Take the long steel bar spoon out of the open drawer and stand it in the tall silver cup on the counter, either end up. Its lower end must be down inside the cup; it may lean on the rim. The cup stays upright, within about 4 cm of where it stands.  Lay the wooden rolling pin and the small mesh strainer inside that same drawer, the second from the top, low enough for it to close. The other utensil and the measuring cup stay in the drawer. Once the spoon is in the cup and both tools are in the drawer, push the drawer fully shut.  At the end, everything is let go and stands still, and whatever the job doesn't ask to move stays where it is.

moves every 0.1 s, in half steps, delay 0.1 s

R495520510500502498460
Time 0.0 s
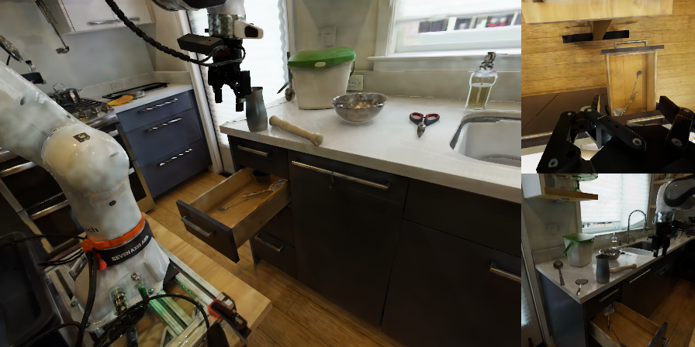C530 R470553425483598502432486572089e395466341

R490538521500504498460
R480572540501506494460
R472596557501510492460
R463624573499512490460
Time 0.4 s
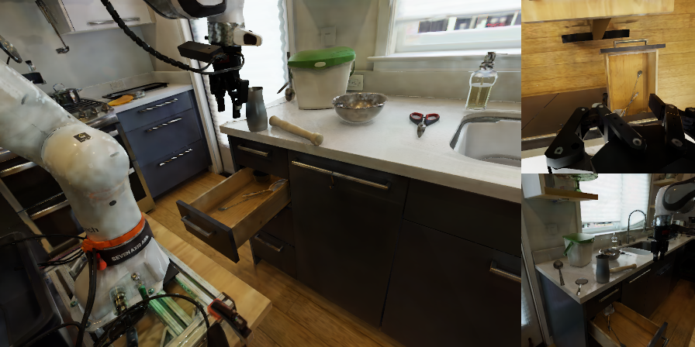C530 R468559427484599502432487573060e396466343

R460640580499514488467
R457650584499516488477
R457654586499518488487
R459654586501518490500
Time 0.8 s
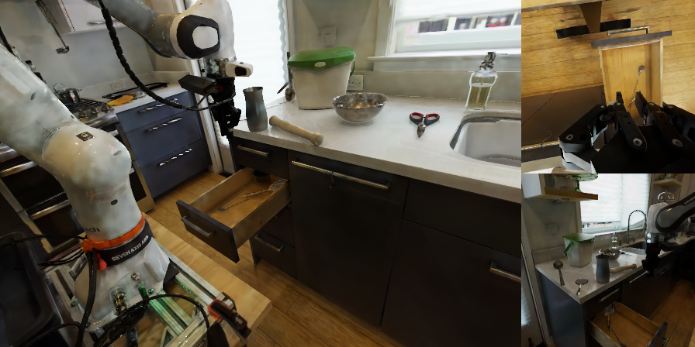C530 R462579438490599502436492576024e400465351

R461654587501518490500
R463654587501516490500
R463656589501516490500
R467660587499514490500
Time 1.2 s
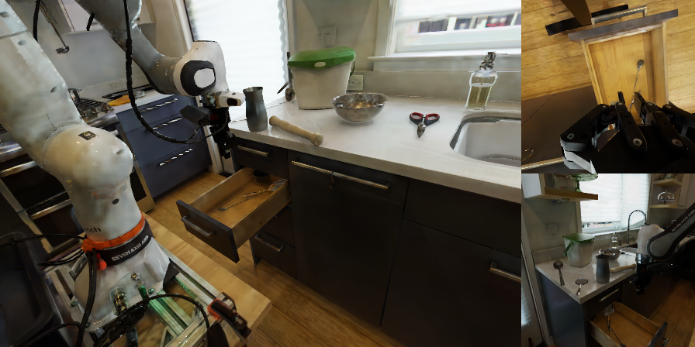C530 R455601450496600503442495581022e409465367

R471664588499514490500
R479666590501512492500
R485670593501510494500
R495670588500510496500
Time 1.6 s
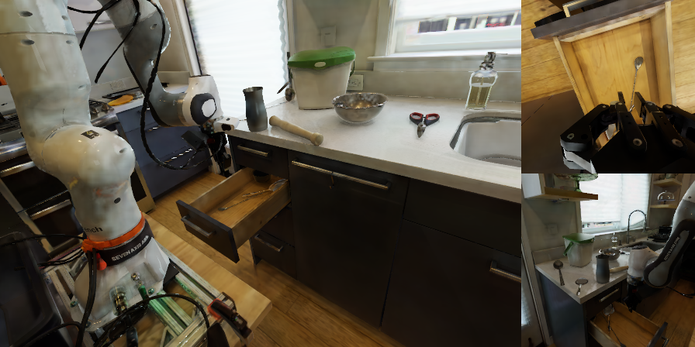C530 R449624460501600502446499584022e421471388

R504668583500508496500
R510654575500506498500
R515640568
R518616560
